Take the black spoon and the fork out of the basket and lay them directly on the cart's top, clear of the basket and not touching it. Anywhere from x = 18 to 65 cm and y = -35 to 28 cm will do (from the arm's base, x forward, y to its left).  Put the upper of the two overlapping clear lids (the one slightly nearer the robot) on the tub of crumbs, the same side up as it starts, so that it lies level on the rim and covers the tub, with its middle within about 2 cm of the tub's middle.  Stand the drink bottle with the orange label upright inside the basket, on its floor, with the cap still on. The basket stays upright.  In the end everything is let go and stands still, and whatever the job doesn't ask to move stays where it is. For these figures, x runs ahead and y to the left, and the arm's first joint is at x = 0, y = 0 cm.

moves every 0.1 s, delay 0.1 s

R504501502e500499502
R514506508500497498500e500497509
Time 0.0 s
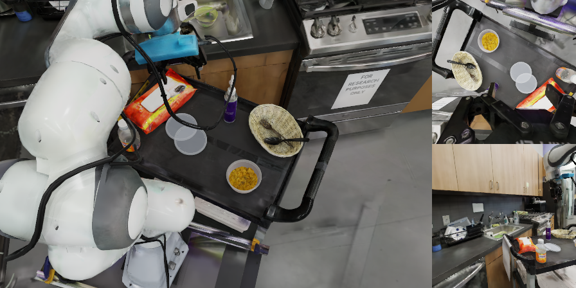C560 R480676398518597487402517496088e451607288

R530513516499493497500e500494518
R551521525498488494500e501490531
R571531531496484493500e503487543
R587540534494479492500e507486555
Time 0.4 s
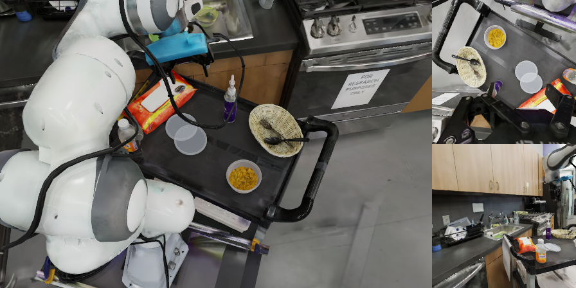C560 R487679402522597488403521489088e452606293

R597549534491475492500e513486564
R604557530488470492500e519489569
R606564525486466493500e527493572
R605570518484463494500e534498572
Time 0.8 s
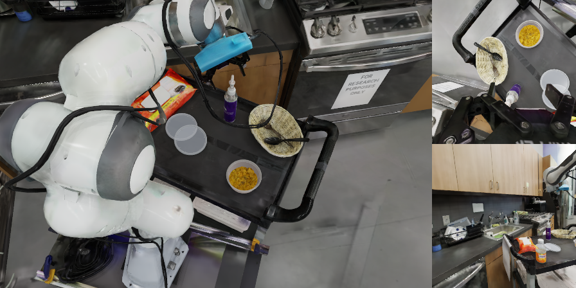C560 R515693410534593487411527463088e455602309

R600575510483461496500e540503569
R591579502482460499500e546508564
R580581495483460501500e549513558
R569580490484461503500e550517550
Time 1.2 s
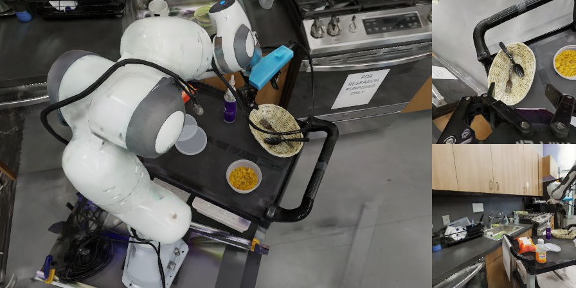C560 R544716411542590486433521428088e466603327

R557575487486463504500e549519543
R544568486488466505500e546520534
R533558488490470506500e541519526
R523545493493476505500e533517519
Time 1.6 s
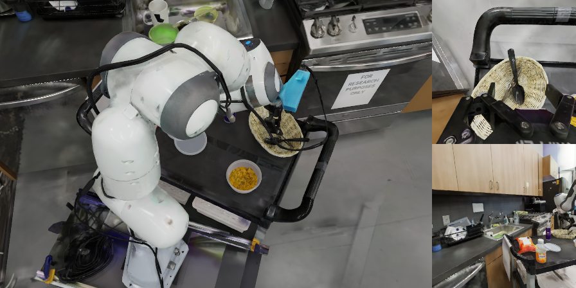C560 R560739404542590488463506407088e479608340

R515530499496483503500e523512513
R510514504498489501500e513507507
R507504506500493500500
R505498507501496499500
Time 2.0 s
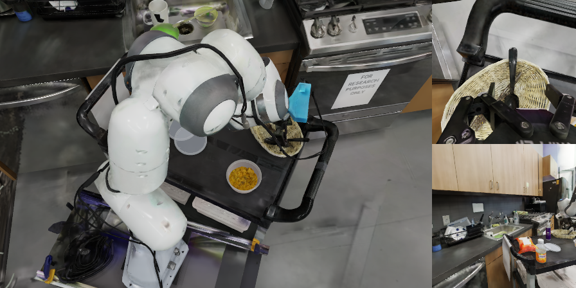C560 R564750402540591490477499403088e486611344

R505496506501497499500
R505497504
R505497504
R504498503
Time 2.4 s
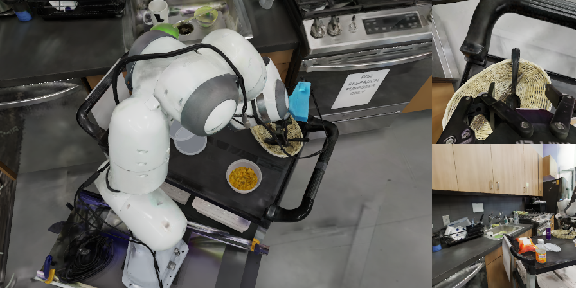C560 R564749403540591490479499402088e486611344

R503499501
hold
hold
hold
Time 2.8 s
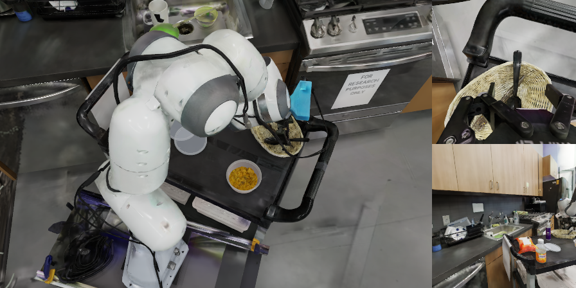C560 R565749403541591492480500402088e487611344

hold
hold
R502507501500500500460
R504512501500500500460
R504513501500501500460
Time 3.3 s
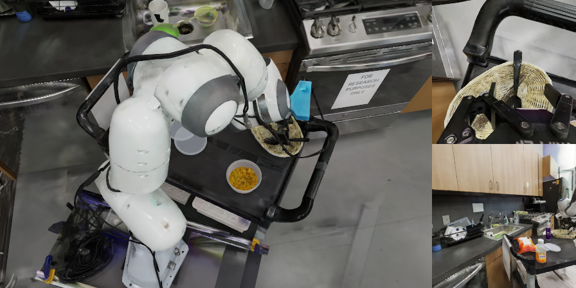C560 R565749403541591492481500402080e487612344

R506514501500501499460
R507513501501502499470
R507511500501502499481
R507510499501502499491
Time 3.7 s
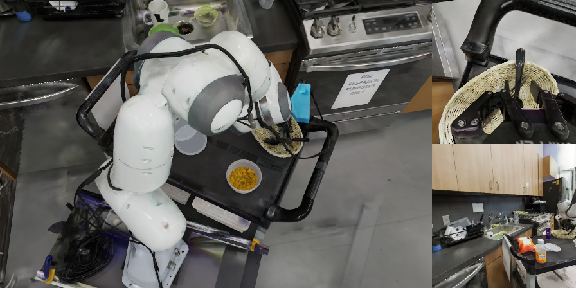C560 R566753404541591492482499402038e489614346

R507509499
R507509499
R506507499
R505504499
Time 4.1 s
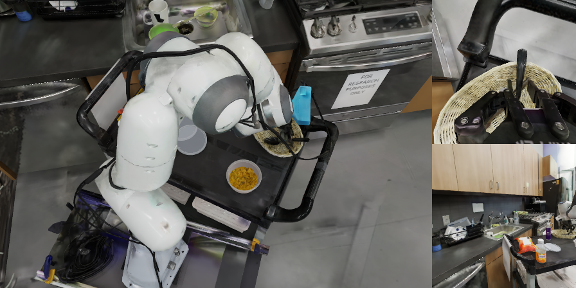C560 R567756403541591492483499402034e491615348

R504502500
R504500500501503499500
R503499499
R503500499501503499466
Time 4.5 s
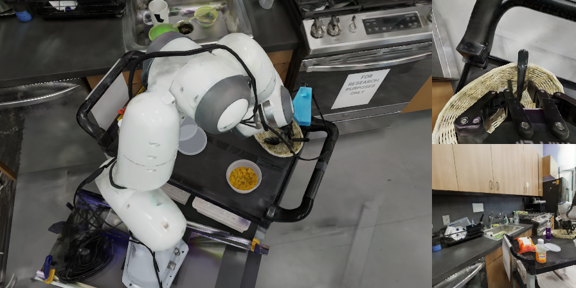C560 R568757403541591492482499402034e492616348

R502500499501502499466
R501500500500501500470
R499500501500500500480
R499500501500500500488
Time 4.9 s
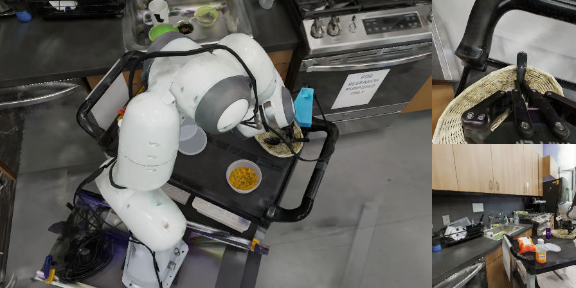C560 R569757403541591492480500402012e492616348

R499500501500500500488
R499500500500500500488
hold
hold
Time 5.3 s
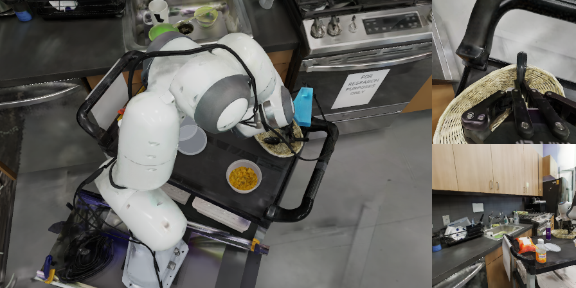C560 R568757403541591492481500402012e492616348

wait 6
R499490500
R499479500
R496459499
R491440498
R474447494500504504490
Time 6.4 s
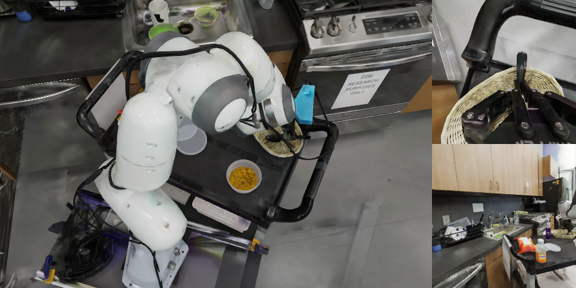C560 R569753405542591493480502402012e490614347

R457461487500507508490
R447478483500509511490
R443491481500509512490
R443498481500509512490
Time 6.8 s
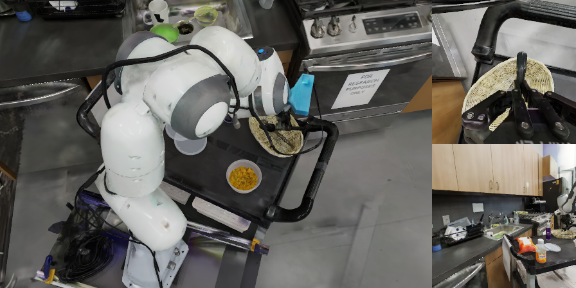C560 R561742406536593494473504404012e482609340

R443500482501509511490
R456499484500507509490
R455498485500507509490
R452498485500508509490
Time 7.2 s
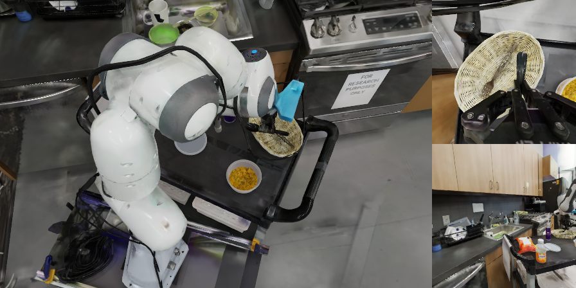C560 R548744404526596495463505407012e477606337

R446499486501508510490
R455497487500506508490
R457505487501507509490
R459513487501508510490
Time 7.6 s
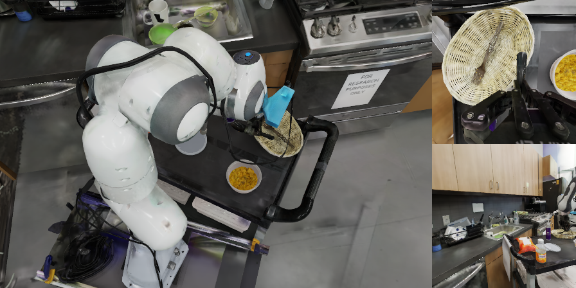C560 R536746403518598496455504411012e474605335

R456521488502510512490
R462528491503509512490
R470530494504507510490
R478530496503506509490
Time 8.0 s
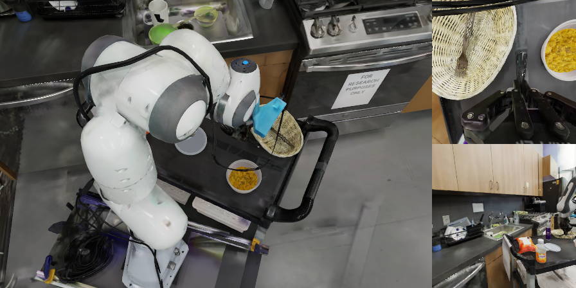C560 R526751400507600497445502417012e473605336

R483528498502504507490
R488524500502502505490
R491520501501500503490
R492516500
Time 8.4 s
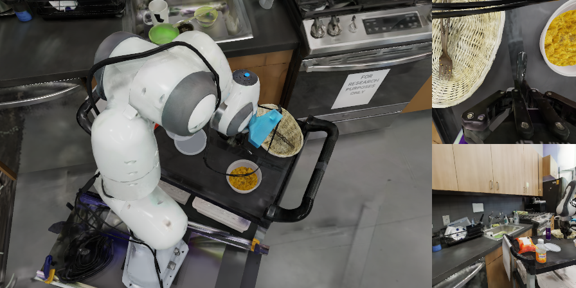C560 R522759399502600499440500420012e477607340

R493513500
R494511500
R495510501
R495510501
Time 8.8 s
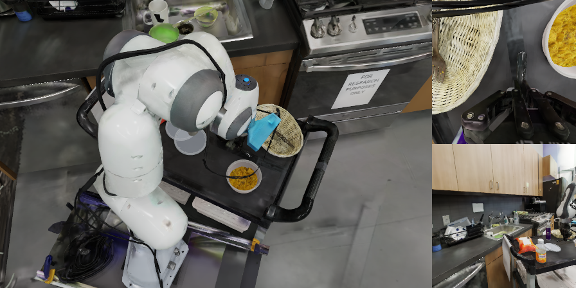C560 R521763399501600499440500420012e479609343

R496509501
R496506501
R497504501
R497502501
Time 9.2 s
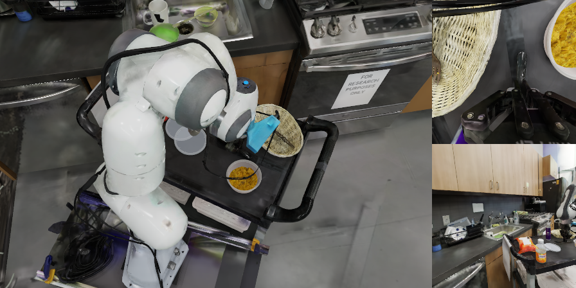C560 R521766399501600500440500420012e481610344

R498501501
R498500501500499501522
R498500501500499501522
R498500501500499501522
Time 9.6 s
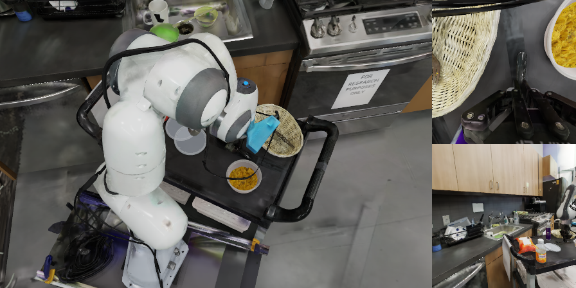C560 R521766399501600500440500420017e481610345

R498500501500499501512
hold
hold
hold
